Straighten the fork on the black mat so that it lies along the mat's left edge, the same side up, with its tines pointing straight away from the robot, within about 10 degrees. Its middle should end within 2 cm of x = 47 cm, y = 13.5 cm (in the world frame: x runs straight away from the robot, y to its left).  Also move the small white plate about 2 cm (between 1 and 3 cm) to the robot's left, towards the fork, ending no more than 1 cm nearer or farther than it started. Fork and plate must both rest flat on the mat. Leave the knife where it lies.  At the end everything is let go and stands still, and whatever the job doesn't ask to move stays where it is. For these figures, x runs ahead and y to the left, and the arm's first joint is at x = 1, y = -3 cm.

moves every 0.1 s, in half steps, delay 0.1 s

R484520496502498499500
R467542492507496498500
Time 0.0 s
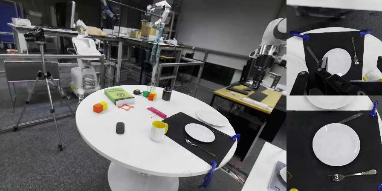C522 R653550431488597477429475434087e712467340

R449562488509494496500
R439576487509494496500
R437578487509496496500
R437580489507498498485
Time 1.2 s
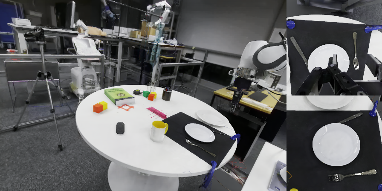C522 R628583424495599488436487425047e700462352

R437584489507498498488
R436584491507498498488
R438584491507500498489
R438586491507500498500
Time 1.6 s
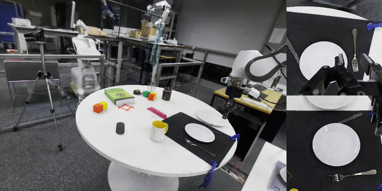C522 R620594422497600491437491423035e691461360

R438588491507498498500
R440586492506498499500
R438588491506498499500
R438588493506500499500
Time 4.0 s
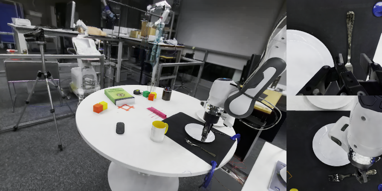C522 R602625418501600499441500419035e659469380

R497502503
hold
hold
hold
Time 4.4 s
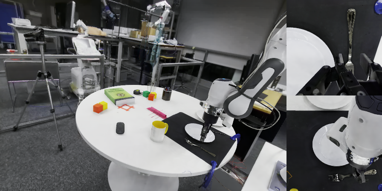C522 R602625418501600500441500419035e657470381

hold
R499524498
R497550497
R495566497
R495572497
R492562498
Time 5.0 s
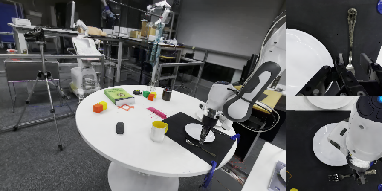C522 R601632418500600500441500419035e654473383

R492550500
R492536500
R494526501
R494514501
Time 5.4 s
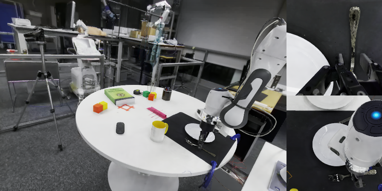C522 R601638418501600500441500419035e648477386

R496508501
R496502499
hold
R498500500500500502466
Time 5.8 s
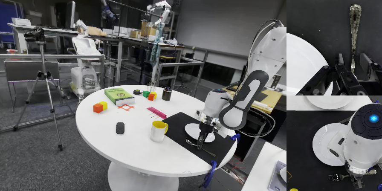C522 R600639418501600500441500419033e647478387

R500500500500500502466
R500500498500500502469
R500500498500500500480
R502500499500500500490
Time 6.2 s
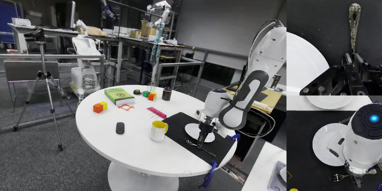C522 R600639418500600500441500419006e647478387

R502500499500500500495
R502500499500500500495
R502500499500500500495
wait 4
R502472499
R502444499
R502444499
R505450495
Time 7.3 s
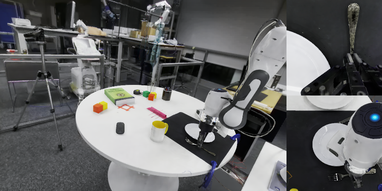C522 R599636419499600501441500419006e648476386

R508464494
R510476492
R510482492
R510484494
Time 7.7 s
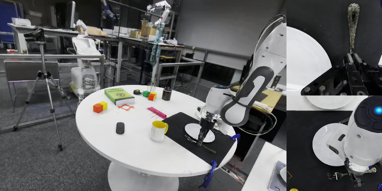C522 R600634418499600501441500419006e651474384

R505486495
R503488497
R502492499
hold
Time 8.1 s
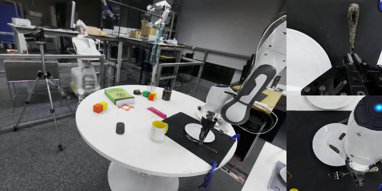C522 R600632418500600500441500419006e652473383

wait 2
R500504502
R498504501
R498504501
R498504501
R500504502
R500504502
R500504502
R498504501
R498504501
R498504501
R498502501
R496502501
R495500503
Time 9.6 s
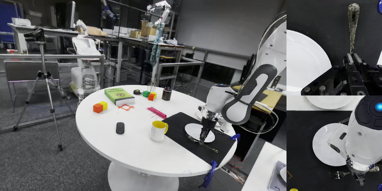C522 R601632418501600500441500419006e652473383

R495500503
R467500509500506502495
R437502516500512502495
R415502519500516500495
R405508518498520500495
R403512520497524497495
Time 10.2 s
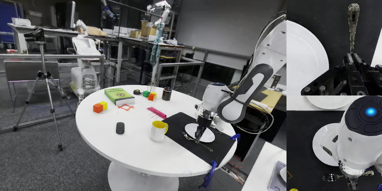C522 R591631420499600501436500423006e649475384

R422524516497526497495
R441536515497528497495
R467542510497522497495
R484542506497516497495
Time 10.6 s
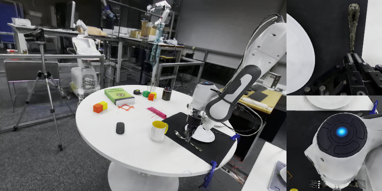C522 R581635422499600500426500433006e642480385

R493528504499510498495
R495514503
R493504502
R494498501
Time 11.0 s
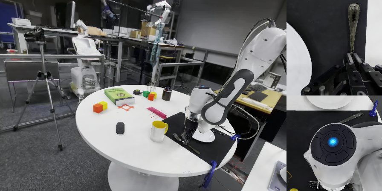C522 R581638422501600500424500435006e639483386

R494496501500502500520
R496498501500500500520
R498498501500500500518
R500500500498500500508
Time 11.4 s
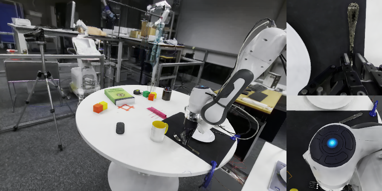C522 R580638422500600500424500435026e639483386

hold
hold
hold
hold
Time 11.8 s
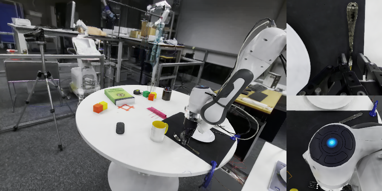C522 R580638422500600500423500436025e639483386

hold
hold
hold
R500476500
R500452500
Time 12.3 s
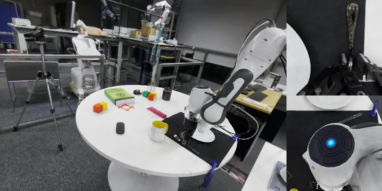C522 R580638422501600500424500435025e640482385

R517422514
R536396529
R561408546501500502491
R584432553501500502491
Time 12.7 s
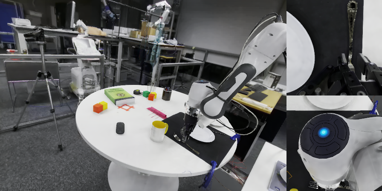C522 R581629426501600499424500435022e644479385

R598460552502500500494
R580480534
R576488533500500500492
R572488534500500500492
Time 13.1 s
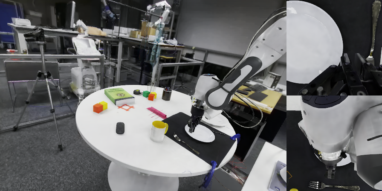C522 R593625436501600499424500435010e651475386

R580488544500500502494
R566486534
R569484537501500502492
R569484539501500502493
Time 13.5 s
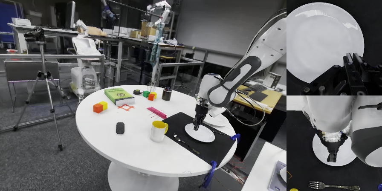C522 R601625443501600499424500435007e654474388

R578484545503500503493
R564486534
R565486536
R567486539
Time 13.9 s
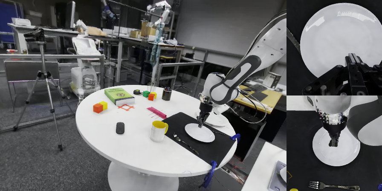C522 R610625450502600499424500435000e657474391

R573486546
R561486535
R565486538
R561486535
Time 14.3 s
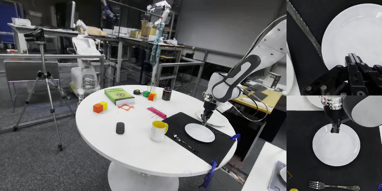C522 R621624458501600499424500435000e660473393

R559486537
R556488534
R540488524
R532488520
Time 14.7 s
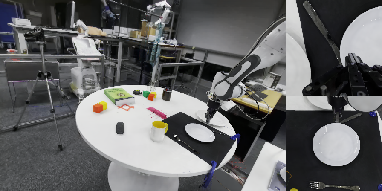C522 R628624463501600499424500435000e662473395

R524488518
R522488518
R521488517
R519490515
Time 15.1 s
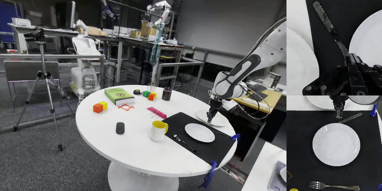C522 R631624466501600499424500435000e663473396

R520490513
R518490512
R518490512
R514492510
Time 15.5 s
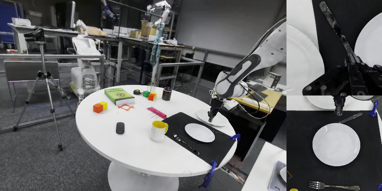C522 R633623468501600500424500435000e664473396

R509492506
R505494503
R504494501
R504494501
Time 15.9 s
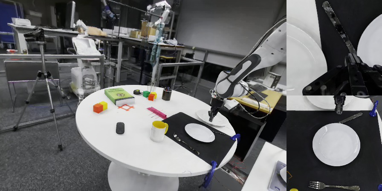C522 R634623468500600500424500435000e665473397

R504494501
R504494501
R502494500
R502494499
R500494498
R500496498
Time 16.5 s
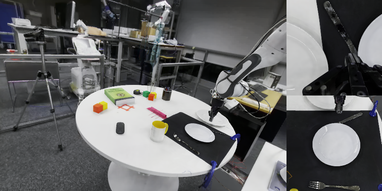C522 R634623469500600500424500435000e665473397

R501498496
R501500494
R501502494
R501502494
R501500494
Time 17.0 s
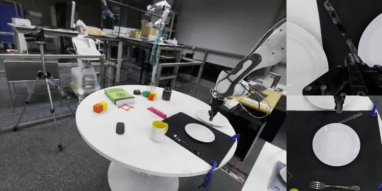C522 R634623469500600500424500435000e665473396

hold
hold
hold
hold
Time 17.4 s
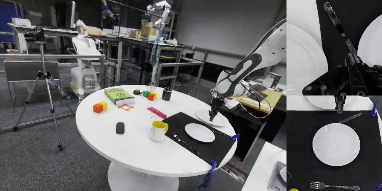C522 R635622468500600500424500435000e665473397

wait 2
R500532502
R499562504
R499564506
R499574514
R498576518
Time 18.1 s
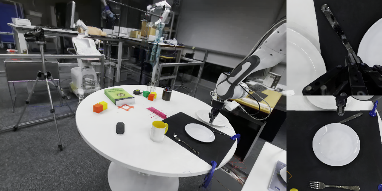C522 R635629466500600499424500435000e663475399

R488564516
R479556511
R466540504
R459528498
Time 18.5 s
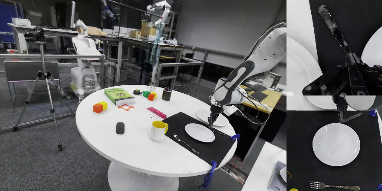C522 R634634465501600498424499435000e661478402

R458520496
R458516494
R462514495
R466514494
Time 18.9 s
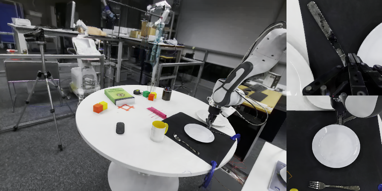C522 R630635463500600498425499434000e659479402

R473514500
R481514504
R486514505
R488514507
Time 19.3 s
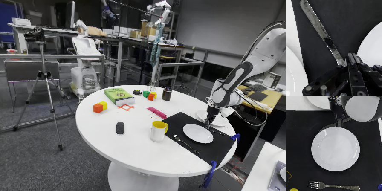C522 R628635462500600499425499434000e658479401

R493498511
R499482514
R503444515502502500540
R506406516500502500540
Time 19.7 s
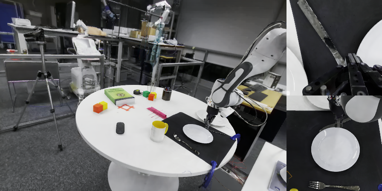C522 R628633463499600500424500435008e660477399

R506366510500500498540
R508340502499500498540
R509374496499500498540
R513418491499500498540
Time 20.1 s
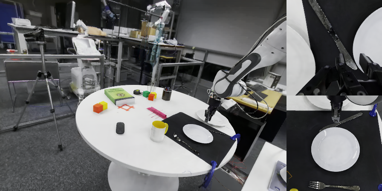C522 R626614466498600500424499435047e665471392

R517464488499500496540
R520492486499498494535
R519502490499498494526
R512500493499498496516
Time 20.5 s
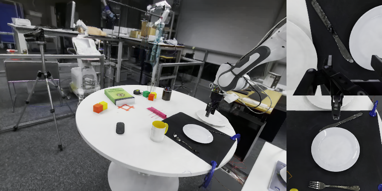C522 R628612464499600500424499435080e668469388

R506494499500500498507
R502492500
R500492502
R500494500
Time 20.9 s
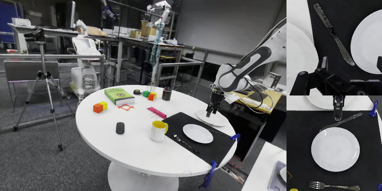C522 R628612464500600500424500435087e669468388

hold
hold
hold
hold
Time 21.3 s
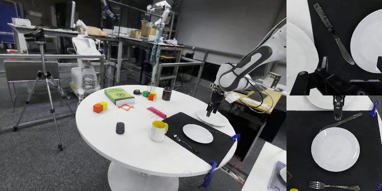C522 R628612464500600500424500435087e669468388

hold
hold
hold
hold
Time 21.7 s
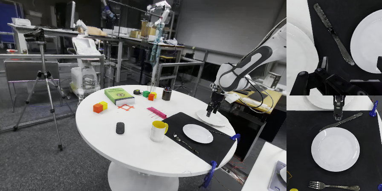C522 R629612464500600500424500435087e669468388

hold
hold
hold
hold
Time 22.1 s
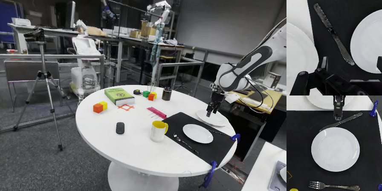C522 R629612464500600500424500435087e669468388

hold
hold
hold
hold
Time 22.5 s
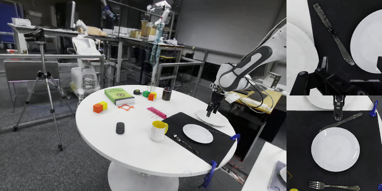C522 R629612464500600500424500435087e669468388

done
